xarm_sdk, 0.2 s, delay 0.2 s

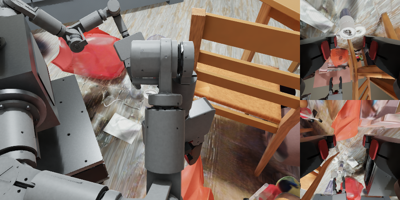R 387 -410 481, 2 0 -100, -100 2 -2, 106. L 562 200 244, 15 -70 -70, 99 6 15, 106. Camera 190 -667 1179, 27 60 -76, 91 -41 0
right.set_servo_cartesian([387.0, -410.4, 480.6, -178.9, -0.1, -91.1])
right.set_gripper_position(850)
left.set_servo_cartesian([561.6, 200.4, 244.1, 167.9, 44.4, 85.2])
left.set_gripper_position(850)

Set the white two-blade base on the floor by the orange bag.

left.set_servo_cartesian([557.6, 186.0, 210.6, 177.2, 47.7, 98.4])
